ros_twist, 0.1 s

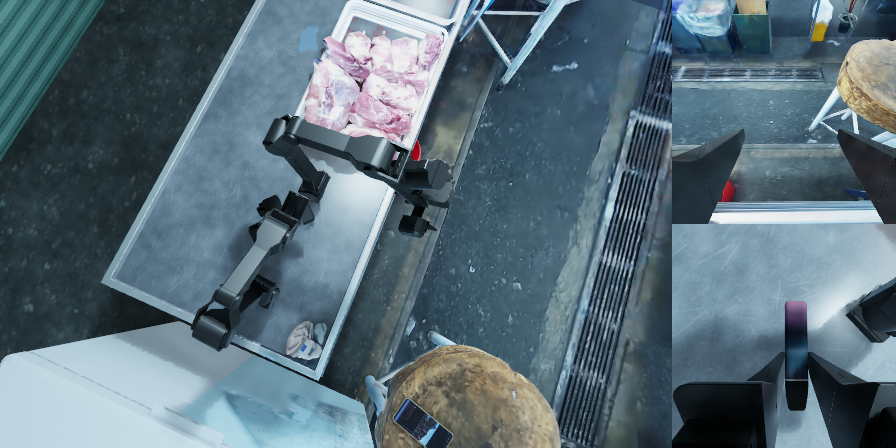R -40 45 93, -31 26 -91, 66 75 -1, 17. L 355 183 310, 75 0 -66, -1 -100 0, 86. Camera 197 -86 1082, -8 18 -98, 92 39 0

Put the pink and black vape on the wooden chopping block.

right_twist: {linear: {x: 0.207, y: -0.016, z: 0.037}, angular: {x: 0.01, y: -0.01, z: -1.31}}
right_gripper: {position: 0.000}
left_twist: {linear: {x: 0.000, y: 0.000, z: 0.000}, angular: {x: 0.00, y: 0.00, z: 0.00}}
left_gripper: {position: 0.086}
